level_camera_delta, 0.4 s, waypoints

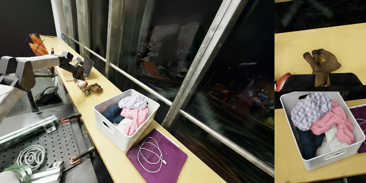R -385 421 766, 60 57 56, 63 8 -77, 0. Camera 566, 11 49 87, 98 -21 0

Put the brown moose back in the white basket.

R499511498497500501500
